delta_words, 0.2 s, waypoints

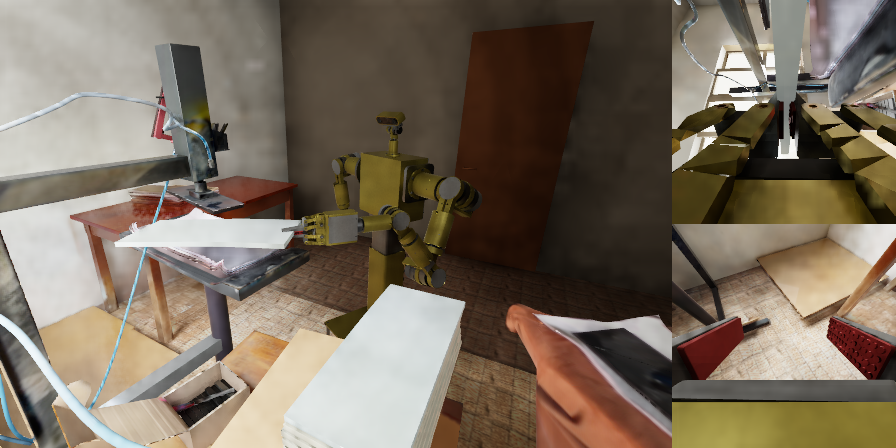R -440 877 1628, -65 66 -38, -51 0 86, 83. L -134 334 842, -96 0 -29, 1 100 -3, 4. Base. Camera 774, 0 34 94, 100 0 0

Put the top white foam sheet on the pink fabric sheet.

R right 0 L right 5 down 1 away 19 cw 6 close 4 B500500500
